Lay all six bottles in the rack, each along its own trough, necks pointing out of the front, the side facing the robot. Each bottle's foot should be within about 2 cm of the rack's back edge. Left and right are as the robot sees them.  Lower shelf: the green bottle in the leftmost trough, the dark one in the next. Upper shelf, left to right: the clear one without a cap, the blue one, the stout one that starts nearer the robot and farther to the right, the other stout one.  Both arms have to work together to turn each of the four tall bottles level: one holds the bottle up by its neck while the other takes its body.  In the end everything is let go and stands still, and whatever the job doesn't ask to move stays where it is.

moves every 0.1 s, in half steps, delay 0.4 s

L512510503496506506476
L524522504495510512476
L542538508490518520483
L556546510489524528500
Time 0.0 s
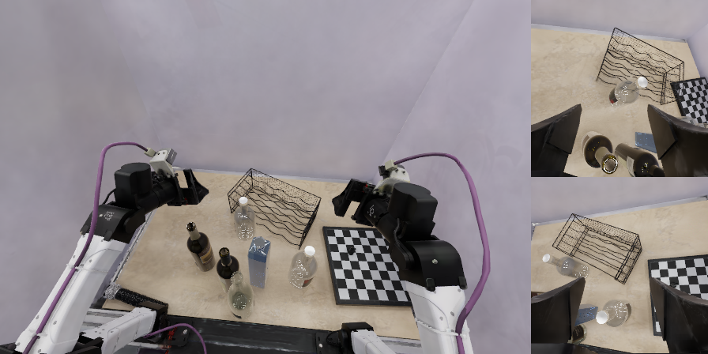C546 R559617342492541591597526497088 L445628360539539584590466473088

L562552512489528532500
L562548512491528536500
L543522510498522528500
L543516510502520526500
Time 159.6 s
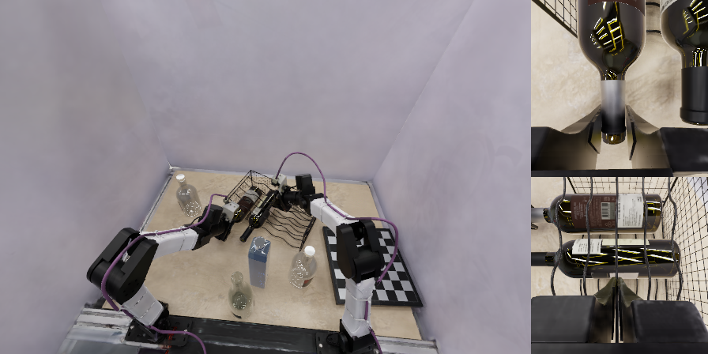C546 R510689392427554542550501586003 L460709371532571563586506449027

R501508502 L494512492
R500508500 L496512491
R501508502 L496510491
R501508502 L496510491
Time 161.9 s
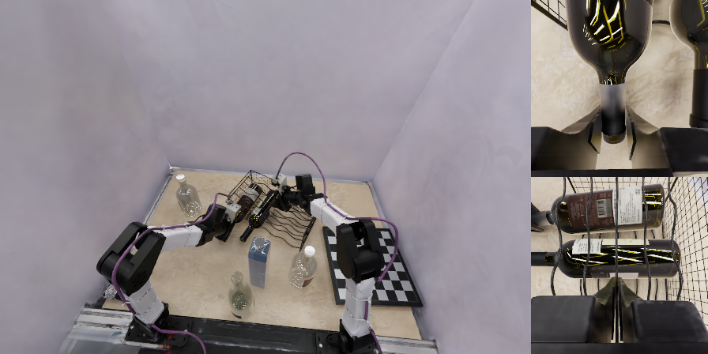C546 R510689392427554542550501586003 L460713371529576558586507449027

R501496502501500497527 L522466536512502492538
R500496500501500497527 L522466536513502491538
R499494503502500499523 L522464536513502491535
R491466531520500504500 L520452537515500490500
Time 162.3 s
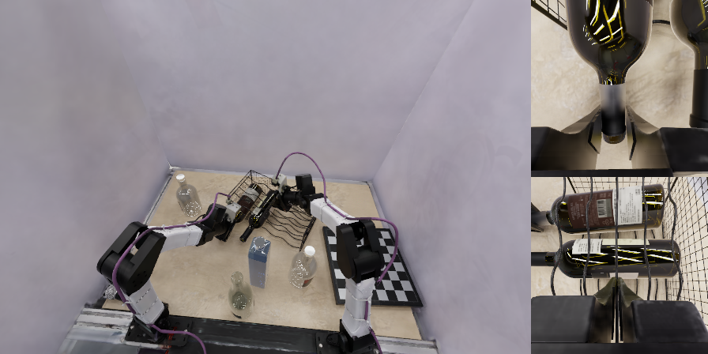C546 R510689392427554542550501586003 L460713371529576558586507449027

R487454537525498506500 L518454531516500492500
R487454537525498506500 L514462524514500493500
R486454536525498506500 L510474515511500495500
R486456536523498506500 L506480508507500496500
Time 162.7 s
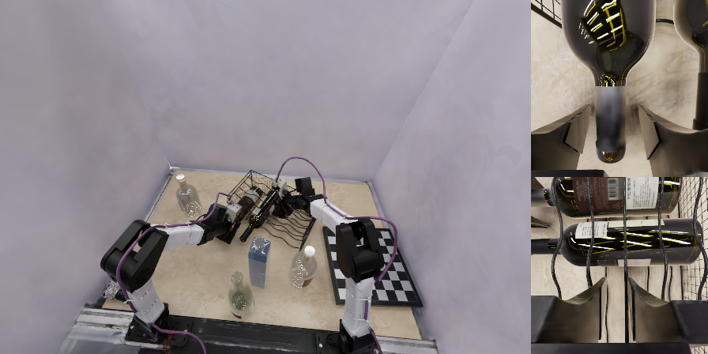C546 R511695387429560536551509586028 L460715372528577557586507449064

R486456536523498506500 L505482506505500497500
R490448534522498505500 L501474497
R494440529522498505500 L498466492
R503432519518498505500 L493456481
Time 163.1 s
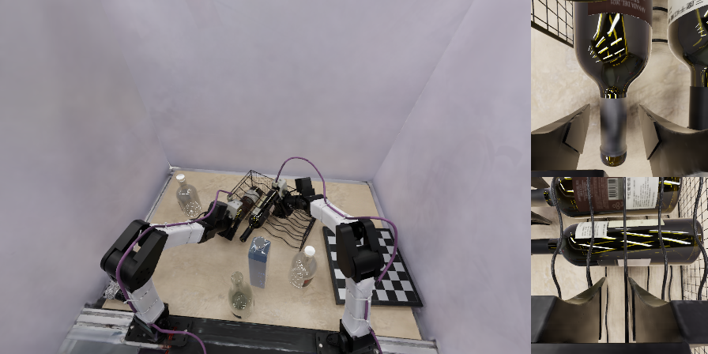C546 R511695387429560536551509586028 L462712375530574561586507449064

R511428508515498504500 L488452470
R521410501512500503500 L482450460493500504500
R527388496512500503500 L479448452491500504500
R531368491515498504500 L481460456489500505500
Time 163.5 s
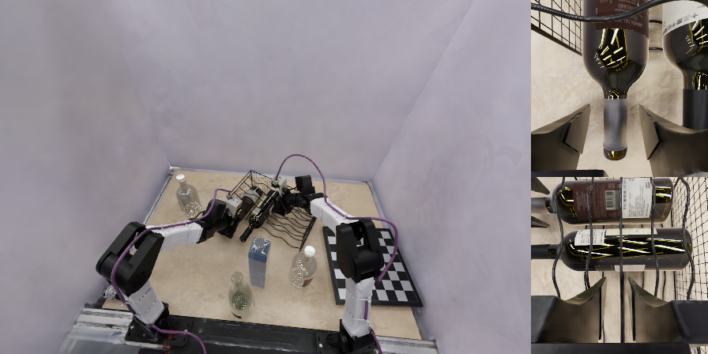C546 R511692389428558538551506586028 L462707376531571564586507450064

R537362489515498504500 L482472460489500505500
R533368473512498503535 L489498468487500506500
R527380456507498501535 L490518471486500507500
R519398448504498500526 L494524478487500506500
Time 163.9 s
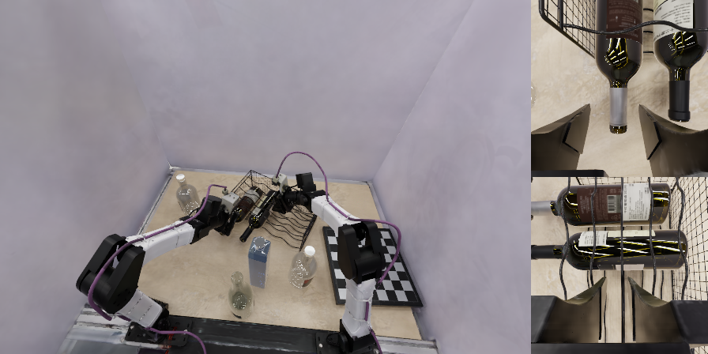C546 R512687388428558538551506586028 L461695373532568566586508450064

R513398440505498497500 L494522483489500505500
R511400437505498497500 L496518487491500504500
R510398429505500496500 L496518487491500504500
R507418445507500496500 L497516488491500504500
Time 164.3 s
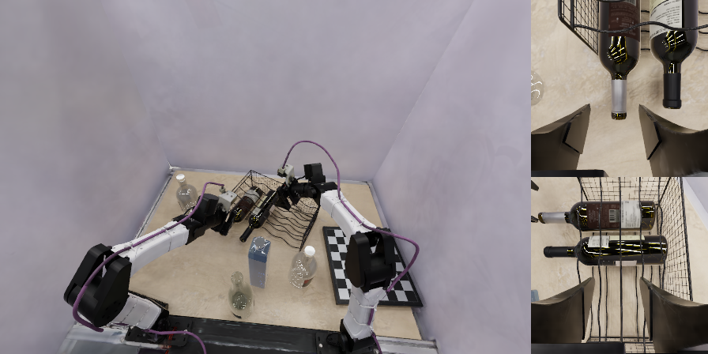C546 R515673387428557541551503586061 L459691371532568566586508450064

R505422442506500495500 L498514492495500503500
R505428437506502495500 L498510496
R505424428505504493500 L500506500
R505432442506504495500 L500506500
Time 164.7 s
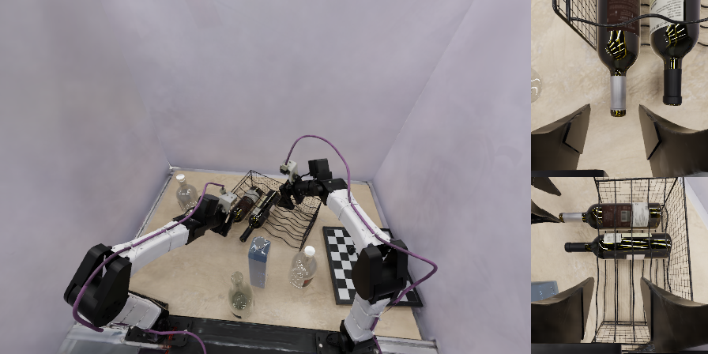C546 R517660378428558539550504586063 L459692369532570564586508449064

R506428435506504495500 L500506500
R508432434506506495500 L500506500
R506434421504506494500 L501506502
R505442437505506496500 L501504502
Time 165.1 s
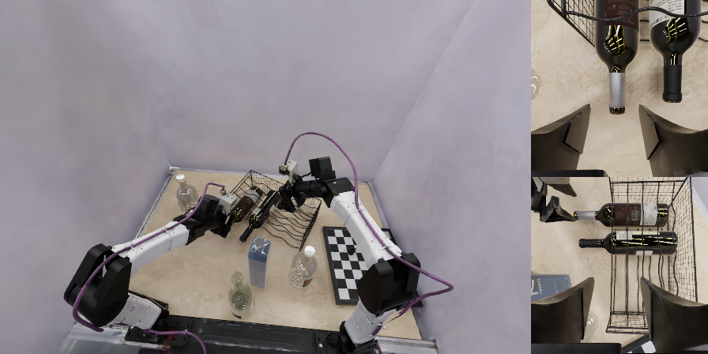C546 R516653369429560539549502587063 L459693368531571563586507449064

R505440433505506496500
R507444432505506496500
R505448420502506495500
R506452435503506496500
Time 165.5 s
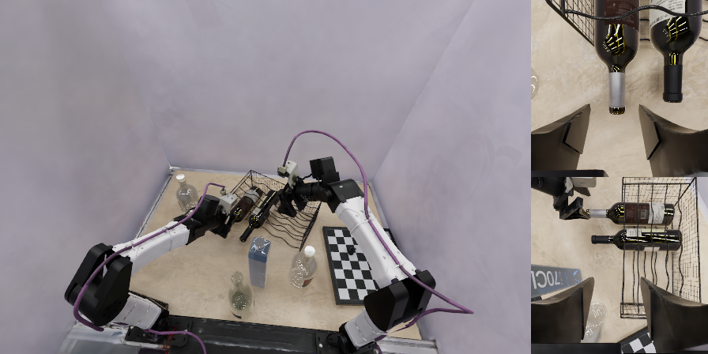C546 R515646359431561539549500587063 L459693368531572562586507449064

R507452432505506496500
R503454429505506496500
R499460416502504495500
R503464434503504496500
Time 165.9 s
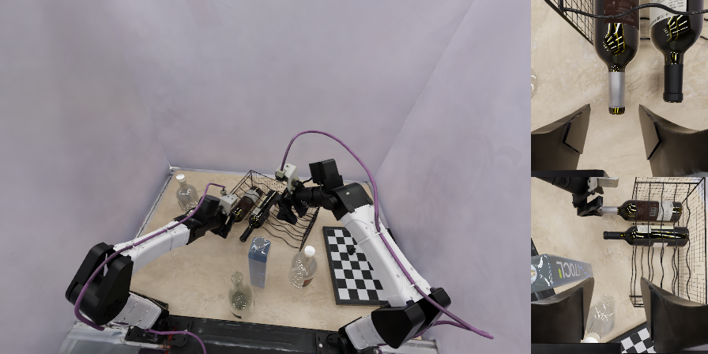C546 R513640349432563538548499588063 L459694368531572562586507449064

R505464433504506498500
R502470432503506496500
R495476418502502495500
R498478436
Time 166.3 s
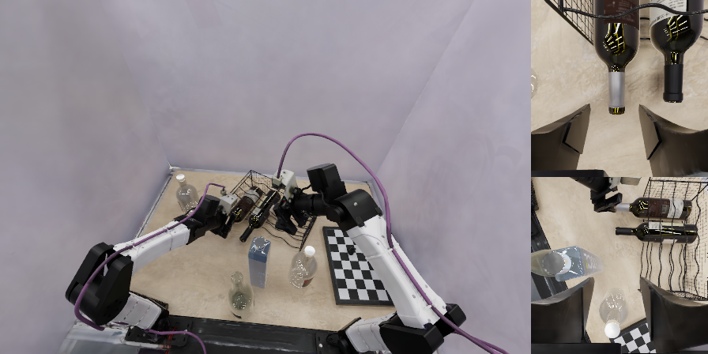C546 R511635338433565537547498588063 L459694368531572562586507449064

R501482439503504496500
R497488439501506497500
R488492426501502497500
R483498419498500496500
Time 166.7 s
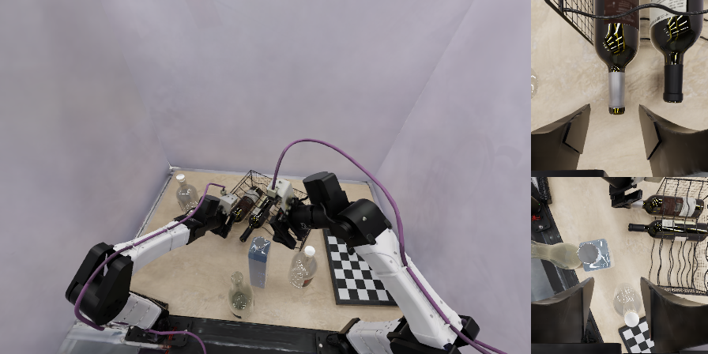C546 R509632326433566534544498590063 L459694368531572562586507449064

R485510425498502496500
R487520437496504493500
R479532443496504493500
R474534451496504493500
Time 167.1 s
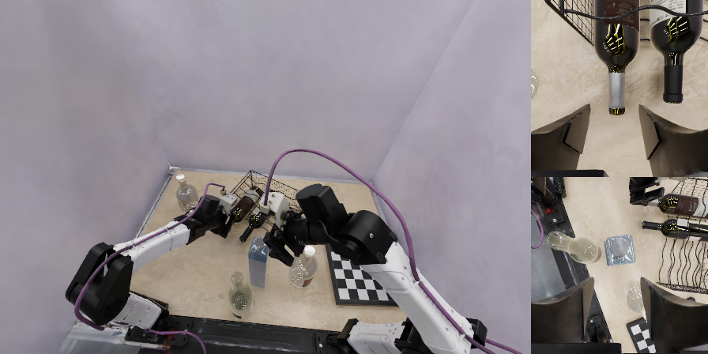C546 R505631314433568531539497592063 L459693368531572562586507449064

R474532461497506495500
R471526476500506500500
R469524491503508501500
R465524497504508503500
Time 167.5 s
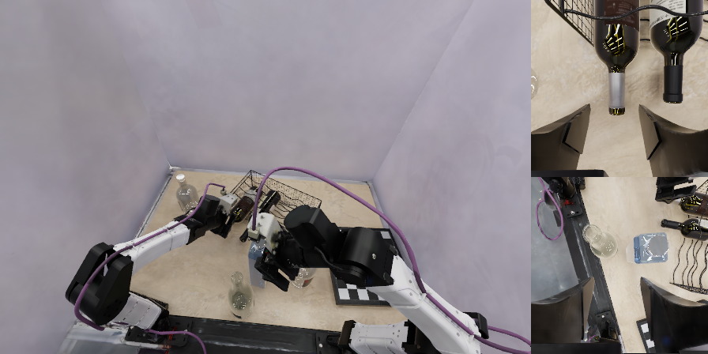C546 R501633301434571524533499594063 L459693368531572562586507449064

R466520499504508503500
R466518508504508505500
R470516517504510505500
R474514519505508506500
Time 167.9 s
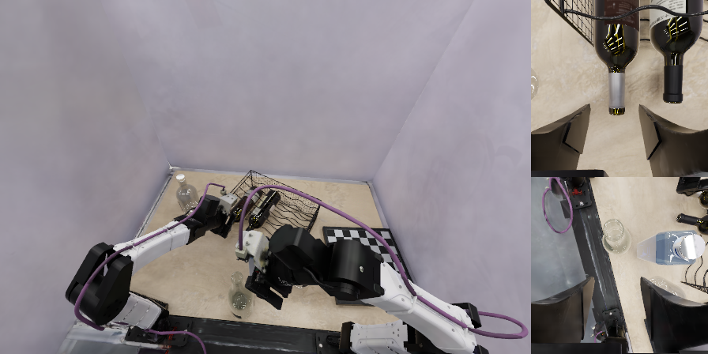C546 R498638295436574521531500595063 L459693368531572562586507449064

R475514521505508506500
R474514519505506506500
R475512521504506505500
R478510519504506505500
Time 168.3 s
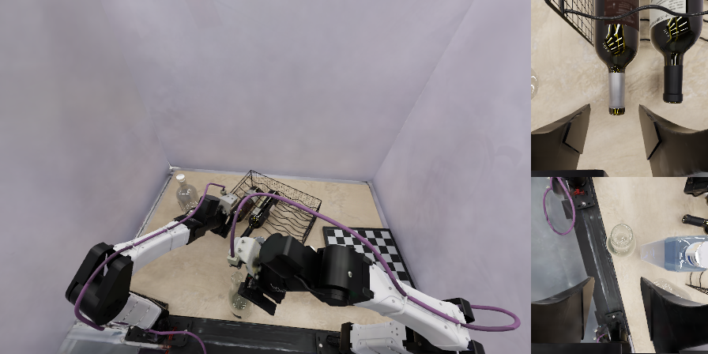C546 R494641293437575520531500595063 L459693368531572562586507449064

R482508518504506505500
R487504515504506505500
R489502514504506505500
R490500516504506505500
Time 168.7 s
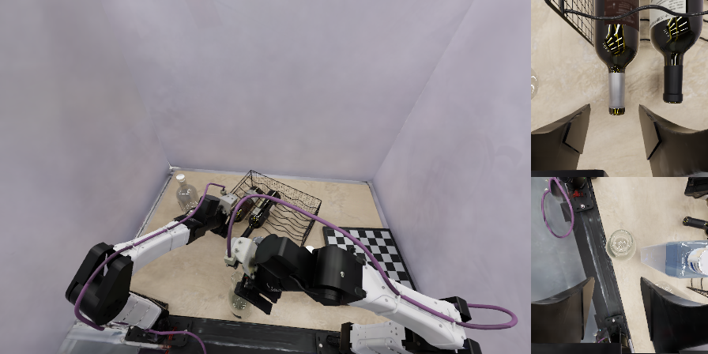C546 R492643293436574521531500595063 L459693368531572562586507449064

R492500515504506505500
R493500512504506505500
R496500511504506503500
R499498507
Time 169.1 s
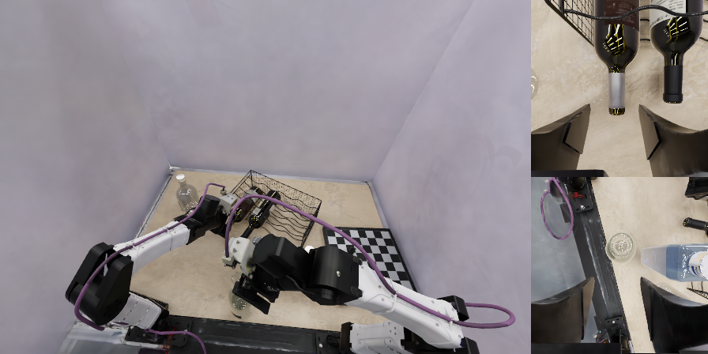C546 R491644294436574521531500595063 L459693368531572562586507449064

R500496504
hold
hold
hold
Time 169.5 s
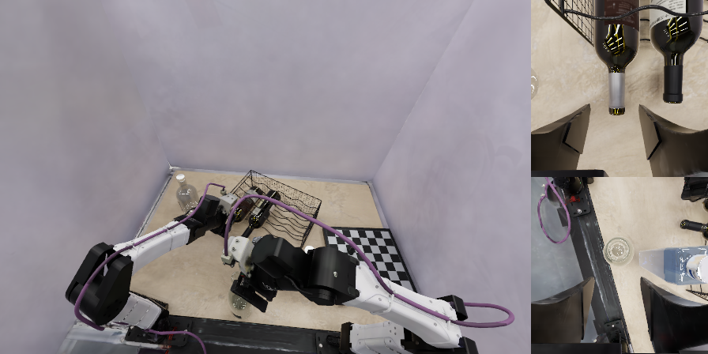C546 R490644295436573524533499594063 L459693368531572562586507449064

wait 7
R490514503 L501516502
R477526507 L503532505
R463538511 L502550508504500498500
R456538515 L501568506
R454534516 L496574497
R458530514 L496570495
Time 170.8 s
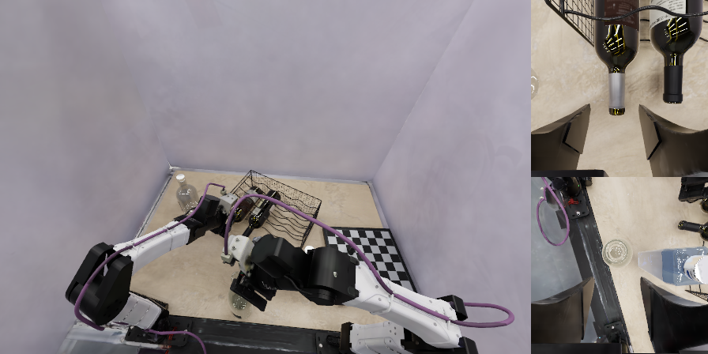C546 R490645296436573524534499594063 L459693369531571563586507449064

R463524511 L494558496498500501500
R467520510 L493554495
R469520509 L491554491
R474518506 L493548490496500502500
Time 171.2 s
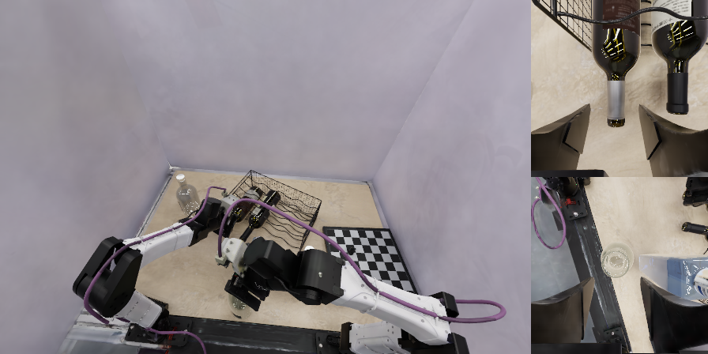C546 R486650297437573524534498594063 L460698371532569565586507449064

R477520507499500503500 L492548488
R478520506 L489548487
R478520506 L488552486495500503500
R480514505 L488550486495500503500
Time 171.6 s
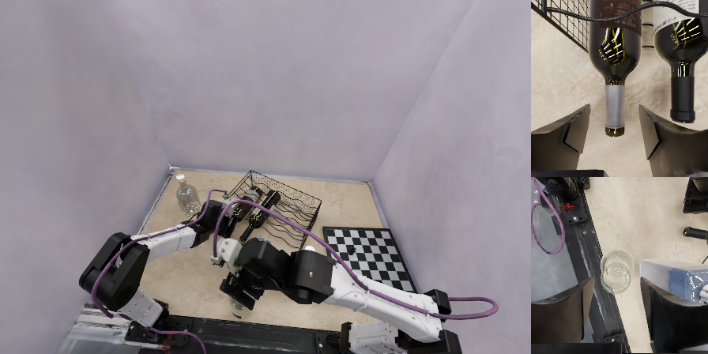C546 R483652298436573525534499594063 L461701372533568566586507450064

R482510504 L489546483493500504500
R486512503 L489538481493500504500
R487510502 L489534481493500504500
R487512502 L489534481493500504500
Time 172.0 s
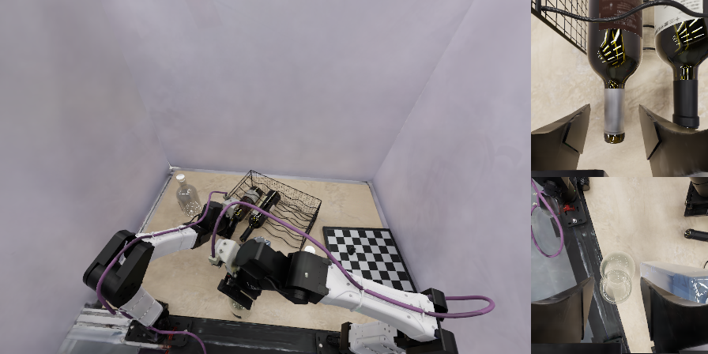C546 R482654298435572525534499594063 L462704373533566567586507450064

R487512502 L488536479491500504500
R489510501 L489532481491500504500
R494506501 L491522487495500503500
L495510494
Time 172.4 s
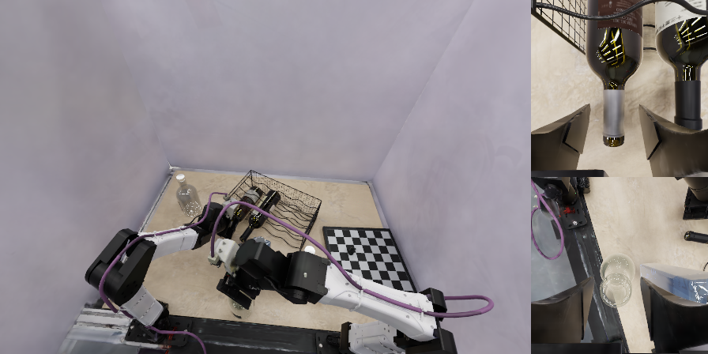C546 R481654299435571525535499594063 L462705374534566567586508450064

L498502496
L501498502
L502496504
L502496504
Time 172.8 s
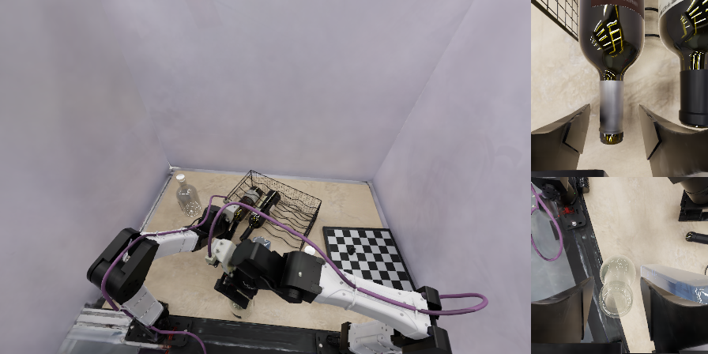C546 R479655299435572525535499594063 L460709371532569565586507449064

L499496503
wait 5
R500498500 L501498502500500500460
R496498502 L503498501500500500460
R496498502500500500460 L503498501500500500460
R496498502500500500460 L503498501500500500473
R496498502500500500460 L503498501500500500473
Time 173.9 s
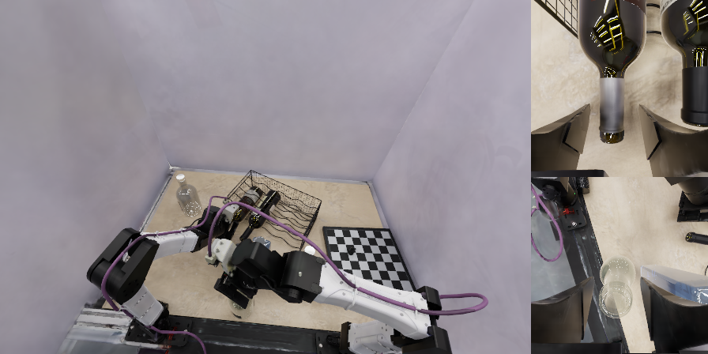C546 R479655299435572525535499594063 L460709371532569565586507450059

R496498502500500500467 L503498501500500500473
R496498502500500500467
R496498502500500500467
R496498502
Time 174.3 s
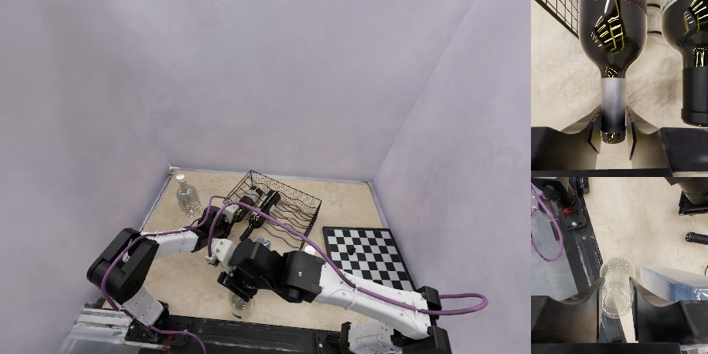C546 R479655299435572525535499594033 L460709371532569565586507450027

hold
L502496504
L503492505
L504490509
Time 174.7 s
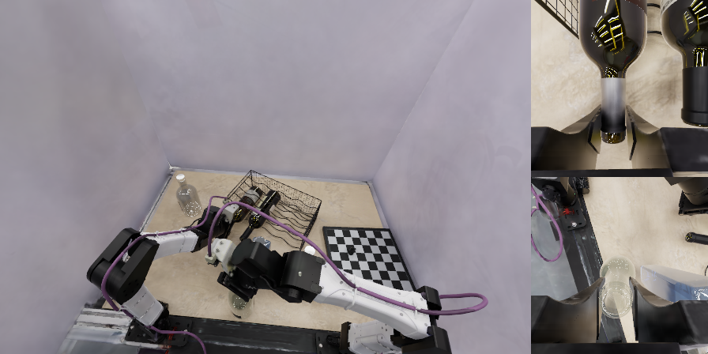C546 R479655299435572525535499594033 L460709371532569565586507450027

L506488513
R502484499 L506484517
R502472499 L509482522
R502444499 L511482526
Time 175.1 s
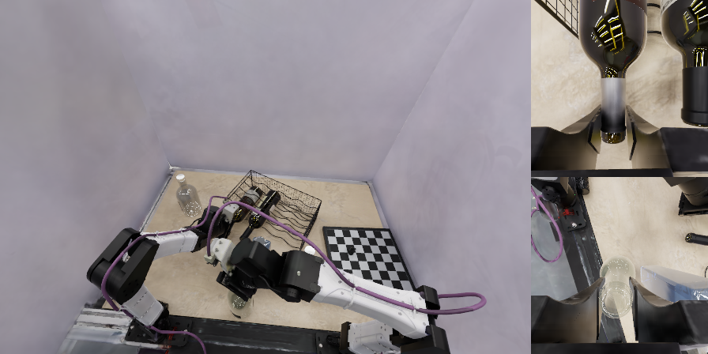C546 R479655300435572525535499594033 L460709371532569565586507450027

R505418496 L515480531505500497490
R499408498 L517480534507500496490
R490400503504500513490 L518480536510500497490
R467412514506508517490 L517480534512500497490
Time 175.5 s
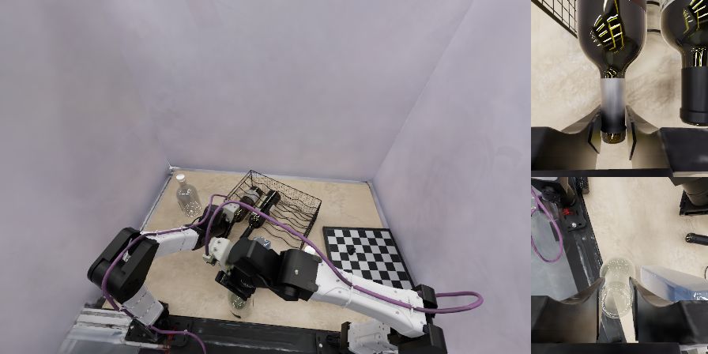C546 R478655300437573524535499594033 L460709371532571563586507449027

R447426524506516517490 L516478532512498497490
R438446533506524517490 L512480530511498495490
R442456540508526516490 L511482528511498495490
R453456536509526518490 L512482525511500495490
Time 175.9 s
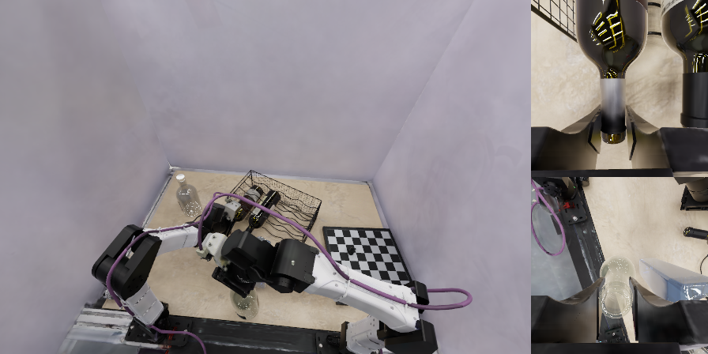C546 R479649300441578522535499594033 L461710372531573561586507449027

R465446528510522520490 L511482523511500495490
R472440525512520521490 L510484524511498495490
R475438521513516522490 L510484524512498497490
R477442520512516521490 L509486522512498497490
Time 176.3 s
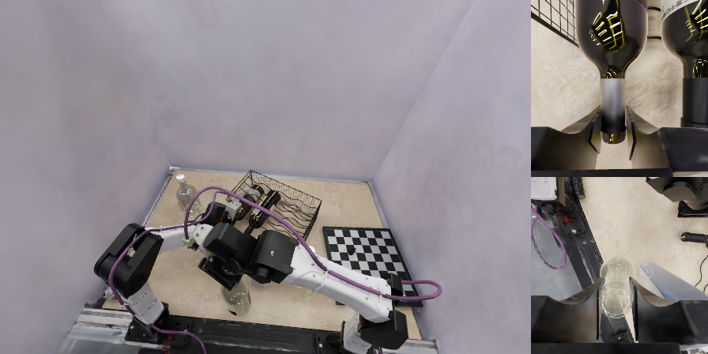C546 R471649304445580526542500591033 L461710373531572561586507449027

R477444518512514521490 L508486521509498496490
R476444519512514521490 L508486516509500496490
R476444519512512521490 L507486514507500496490
R480440514512510521490 L506488513507500496490
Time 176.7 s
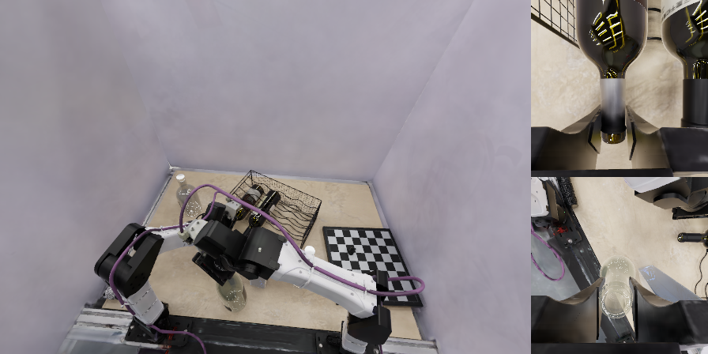C546 R467650307448580530549499587033 L462710374531572562586507449027

R484438512513508522490 L506488513507500496490
R488436508512506521490 L505490511507500496490
R490436507512504521490 L505490511507500496490
R490436507512504521490 L503490512507498496490
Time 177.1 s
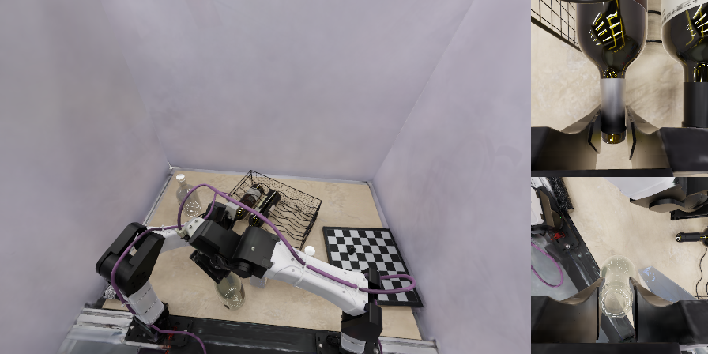C546 R465652309450580533553498585033 L462710374531571562586507449027

R490436507512504521490 L503490512507498496490
R491440504512504521490 L503490510505498497490
R493448504509502518490 L504490509505500497490
R496458502508502516490 L504490507
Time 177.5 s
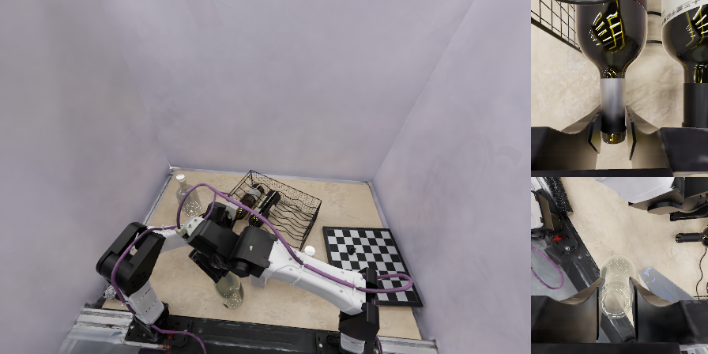C546 R464651310450580534554498584033 L462710374532571563586507449027

R500464500504502513490 L504490507
R501468502505500511490 L504492507
R500480500504500507490 L503492505
R496494502 L500494504
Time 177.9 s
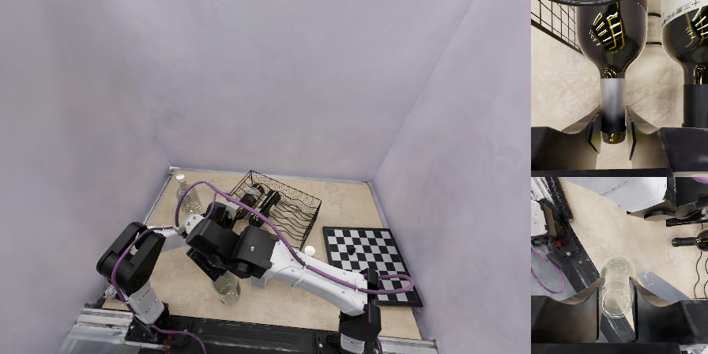C546 R463648310448577537555497583033 L462710375532571563586507449027

R494508501 L500494504
R496512500 L499496503
R496512500
R496512500
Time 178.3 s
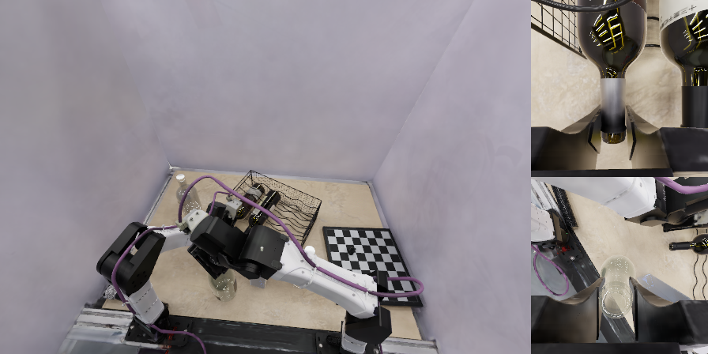C546 R464643310444573539556498583033 L463710375533570563586506449027

R496512500
R496512500
R496512500
R496512502
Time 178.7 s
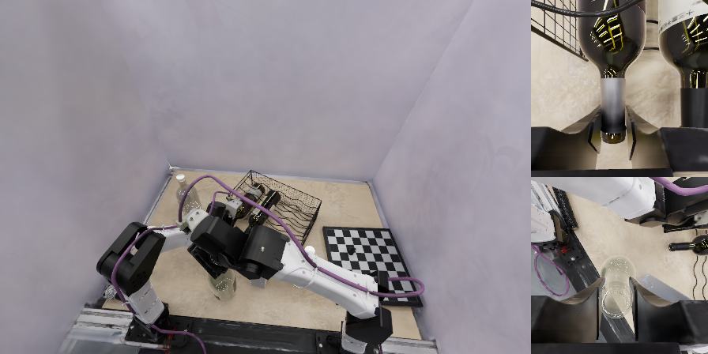C546 R464643310443572539556499583033 L463709376533569564586506449027

R498512501
R498512501
R498512501 L497500499501498502538
R498512501 L497500499501498502538
R498510501 L497500499500498500535
R498508501 L497510486492502502500
R500506500 L497516479488502503500
L497518479488502503500
L497516481490502503500
L499514485492502502500
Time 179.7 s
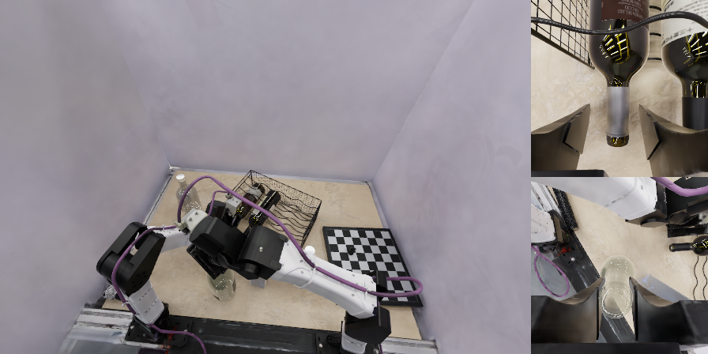C546 R463643310443572539556498583033 L463707378532566568587508451064

L499508489494502501500
L498494487
L497482484
L495462480
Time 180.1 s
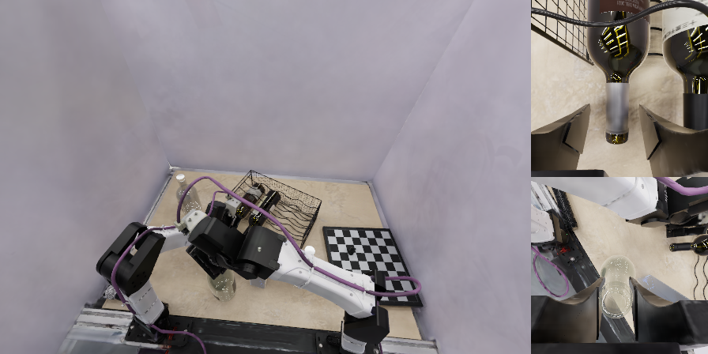C546 R463644310444573539556498583033 L462708377532568567587508451064

L492448475
L489442468
L485440461
L483452455488498499524
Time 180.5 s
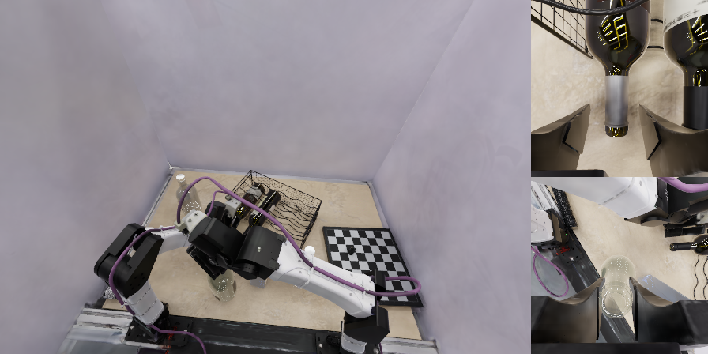C546 R463644310444573539556498583033 L462708375531570565587508451064

L481462452480492496524
L480478450471486490518
L479486448463480487500
L480494445456474484500
